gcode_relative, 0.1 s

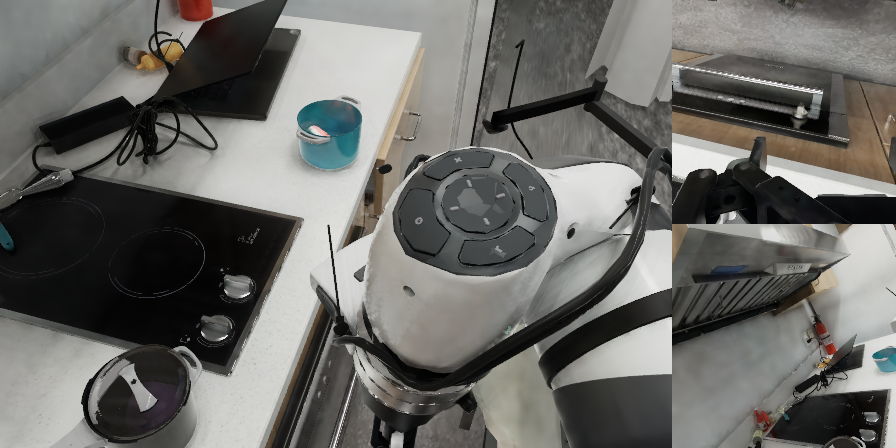R 322 174 150, 9 -18 -98, -13 97 -19, 88. Camera 296 437 665, 20 -68 -70, -96 -28 0

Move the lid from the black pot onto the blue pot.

G91 G1 X21.1 Y1.1 Z5.6 A1.3 B0.0 C-4.3 S88.2
